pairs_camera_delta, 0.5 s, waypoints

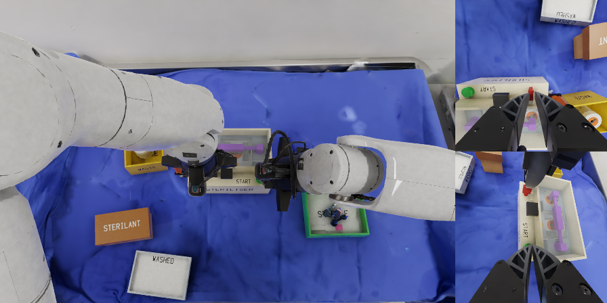R 83 54 752, -43 10 90, 5 -99 13, 0. L -58 53 751, 0 38 92, -100 0 0, 20. Camera 825, 0 -37 -93

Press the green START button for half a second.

R: position x=+0 y=+0 z=+0 rotation rx=+0.0 ry=-0.1 rz=+0.0 | L: position x=-7 y=-16 z=-24 rotation rx=+0.2 ry=+0.1 rz=-0.2 grip=+41
